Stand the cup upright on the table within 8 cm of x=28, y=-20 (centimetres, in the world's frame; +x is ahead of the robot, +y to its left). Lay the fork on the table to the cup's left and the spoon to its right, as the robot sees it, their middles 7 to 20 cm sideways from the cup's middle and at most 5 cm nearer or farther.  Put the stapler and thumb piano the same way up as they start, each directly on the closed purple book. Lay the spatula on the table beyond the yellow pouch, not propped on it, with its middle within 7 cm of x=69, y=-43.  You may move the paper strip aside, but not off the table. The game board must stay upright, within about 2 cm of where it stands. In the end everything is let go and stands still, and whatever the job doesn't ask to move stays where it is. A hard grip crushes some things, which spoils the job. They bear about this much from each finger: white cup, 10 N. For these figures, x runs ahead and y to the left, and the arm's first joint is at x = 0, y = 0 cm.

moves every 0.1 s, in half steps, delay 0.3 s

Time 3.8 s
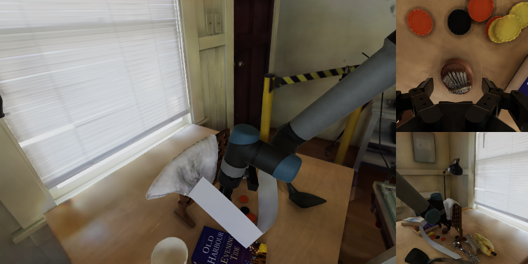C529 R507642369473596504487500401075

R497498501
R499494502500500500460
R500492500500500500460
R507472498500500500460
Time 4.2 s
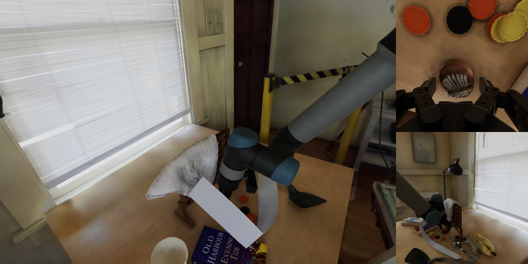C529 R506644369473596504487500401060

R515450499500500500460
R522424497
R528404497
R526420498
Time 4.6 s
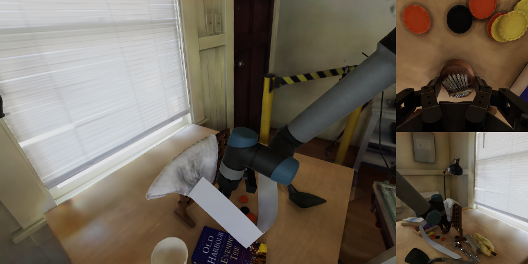C529 R506643369473596503487500401052

R520440498
R515462499
R511478499
R506486500
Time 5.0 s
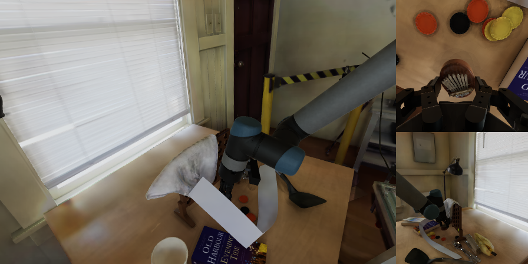C529 R509634369473596504487500401052

R506492500
R504496499
R502500501
hold
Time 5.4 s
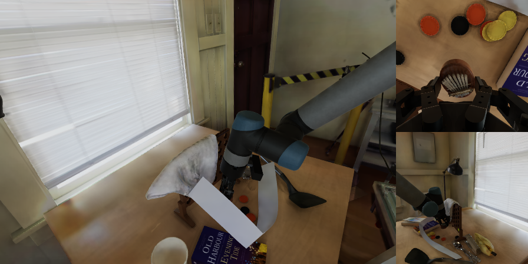C529 R510631369473596504487500401052

hold
R498504499
R498504499
R498504499
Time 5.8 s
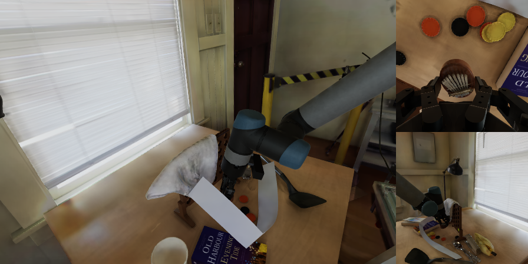C529 R510630369473596504487500401052

R498504499
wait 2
R522490484497512501490
R546478471496526501490
R589456443489550501490
R626436422485572499490
R648424394484592499490
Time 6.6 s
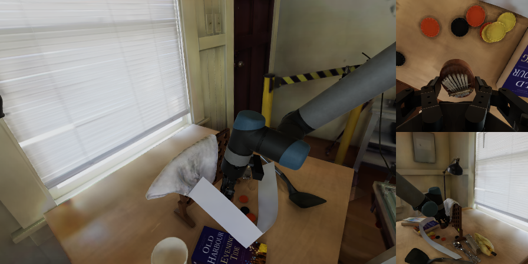C529 R511631369473596504485500401052

R662420371484606499490
R649430341487618496490
R633440319492626493490
R600458297496628488490
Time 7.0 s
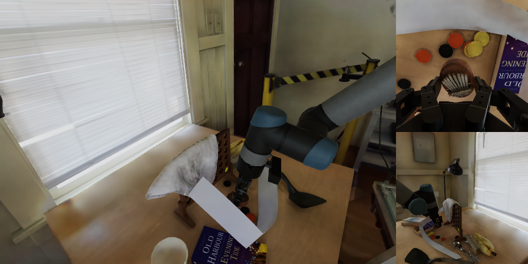C529 R523624360475597505460495409052

R574472282501628484490
R543488284505628480490
R519498287507630479490
R475514331511634485490
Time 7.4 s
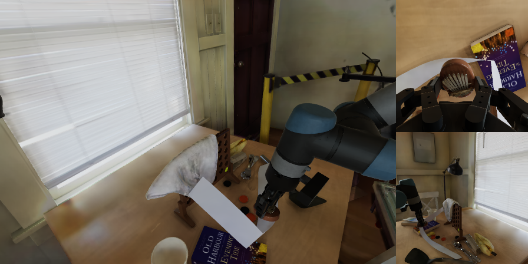C529 R539617340482598512421493439051

R437530375515636488490
R398548434519634494490
R370560484520628498490
R387582515519602500490
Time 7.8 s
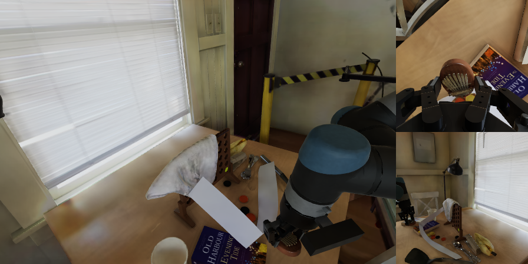C529 R542617319497598517402500482051

R415600533515574501490
R451596534510544501490
R475586530506524500490
R489560521502512501490
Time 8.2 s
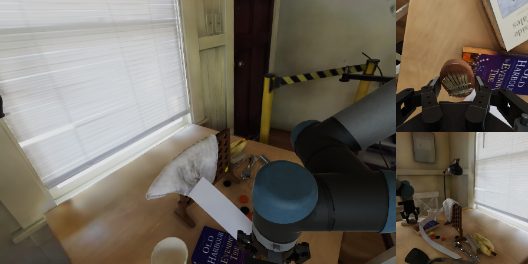C529 R529624314510597523405502532051

R496538513
R499520508500502500514
R503510505500502500514
R503504503500500500514
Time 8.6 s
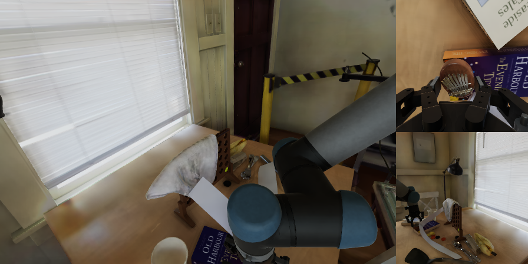C529 R525634317513596524411500545051

R503502503500500500514
R501500503500500500514
hold
hold
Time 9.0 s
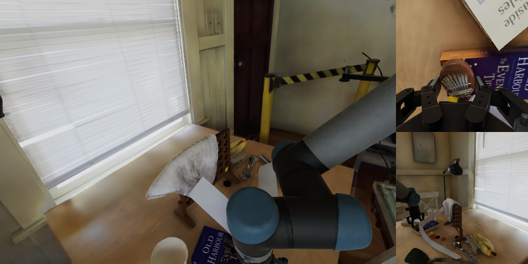C529 R525636318513596524411500546057

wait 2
R496472492
R494444485
R498420489499484496500
R503402492501468492500
R516406510501440484500
